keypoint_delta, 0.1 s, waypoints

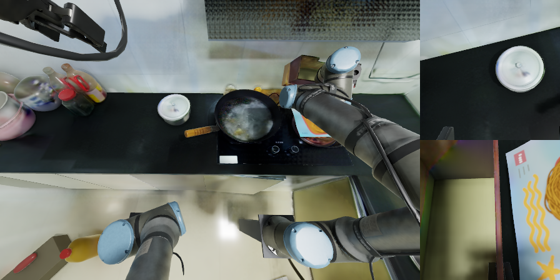R 539 509 570, 45 75 48, -11 58 -80, 5. L -265 173 315, -7 84 54, 97 18 -15, 87. Camera 773, 0 89 46, 100 0 0

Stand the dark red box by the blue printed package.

R608565539512498490515491498 L500500500496499501504500499
